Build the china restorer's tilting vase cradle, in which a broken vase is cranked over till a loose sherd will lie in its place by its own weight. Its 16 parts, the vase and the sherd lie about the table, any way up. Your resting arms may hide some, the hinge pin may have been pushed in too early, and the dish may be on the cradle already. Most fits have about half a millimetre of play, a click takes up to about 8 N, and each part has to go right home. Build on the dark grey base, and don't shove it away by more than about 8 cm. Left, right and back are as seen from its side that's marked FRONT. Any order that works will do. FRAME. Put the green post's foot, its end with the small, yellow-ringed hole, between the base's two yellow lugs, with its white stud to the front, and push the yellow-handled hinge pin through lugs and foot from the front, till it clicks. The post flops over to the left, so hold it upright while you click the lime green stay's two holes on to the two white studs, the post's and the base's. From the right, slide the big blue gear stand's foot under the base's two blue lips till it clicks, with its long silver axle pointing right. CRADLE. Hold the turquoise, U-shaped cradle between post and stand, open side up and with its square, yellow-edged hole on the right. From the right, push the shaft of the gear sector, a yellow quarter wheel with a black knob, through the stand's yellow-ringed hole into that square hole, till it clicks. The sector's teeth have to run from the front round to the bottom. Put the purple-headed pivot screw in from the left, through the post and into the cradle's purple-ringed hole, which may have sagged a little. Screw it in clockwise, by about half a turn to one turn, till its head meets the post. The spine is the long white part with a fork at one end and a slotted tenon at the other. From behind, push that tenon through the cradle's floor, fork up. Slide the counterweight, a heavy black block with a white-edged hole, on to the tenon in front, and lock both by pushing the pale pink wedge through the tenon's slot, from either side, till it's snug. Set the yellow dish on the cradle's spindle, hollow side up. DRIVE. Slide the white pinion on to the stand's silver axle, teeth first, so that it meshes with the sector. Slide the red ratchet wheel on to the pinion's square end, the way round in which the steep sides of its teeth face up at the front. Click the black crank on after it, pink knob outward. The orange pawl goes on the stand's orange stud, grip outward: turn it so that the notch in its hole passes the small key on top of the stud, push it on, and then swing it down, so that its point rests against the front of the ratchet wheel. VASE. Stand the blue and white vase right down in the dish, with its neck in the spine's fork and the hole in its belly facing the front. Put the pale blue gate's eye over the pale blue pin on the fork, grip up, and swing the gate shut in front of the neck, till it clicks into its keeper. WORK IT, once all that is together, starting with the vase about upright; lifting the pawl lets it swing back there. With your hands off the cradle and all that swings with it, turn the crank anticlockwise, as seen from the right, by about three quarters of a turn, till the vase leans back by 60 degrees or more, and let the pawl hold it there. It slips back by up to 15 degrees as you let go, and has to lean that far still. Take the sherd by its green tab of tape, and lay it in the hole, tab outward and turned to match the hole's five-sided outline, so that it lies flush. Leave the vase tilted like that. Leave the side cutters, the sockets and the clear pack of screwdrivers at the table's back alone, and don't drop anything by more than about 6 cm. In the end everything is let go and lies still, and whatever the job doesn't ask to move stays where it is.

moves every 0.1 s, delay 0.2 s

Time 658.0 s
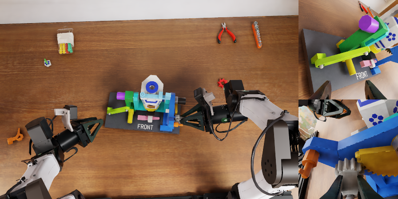C569 R528697307404528494510552585016 L461703310572533561563432463038

R495501500
R494499499
R493498499499499501490
R493498499
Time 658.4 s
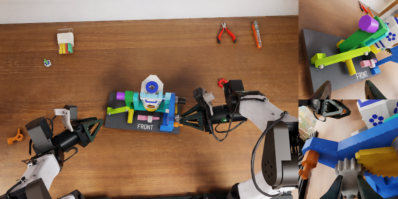C569 R528697307404528494510551585016 L461703310572533561563432463038

R494499499
R494499499
R495499499
R495499499
